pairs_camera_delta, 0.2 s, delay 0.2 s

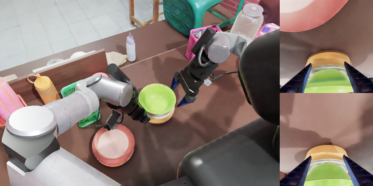R 150 22 885, -36 63 69, 30 78 -55, 78. L 8 79 844, 31 35 88, -59 -66 47, 78. Camera 783, 0 -58 -81

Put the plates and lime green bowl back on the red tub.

R: position x=-16 y=+5 z=+1 rotation rx=+0.0 ry=+0.1 rz=+0.2 grip=-1 | L: position x=+10 y=-4 z=+9 rotation rx=-0.1 ry=-0.3 rz=-0.2 grip=-1
